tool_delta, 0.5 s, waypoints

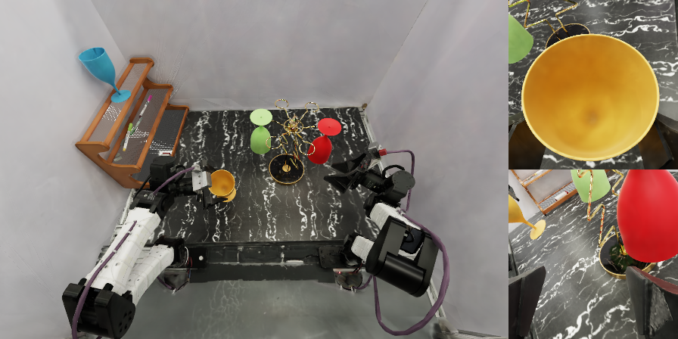R 254 648 380, -81 -2 58, 53 39 75, 88. L -121 643 321, 94 26 22, 16 23 -96, 79. Camera 851, -2 86 51, 100 3 0

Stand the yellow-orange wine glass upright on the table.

R485550495485506466500 L440540509492499474477
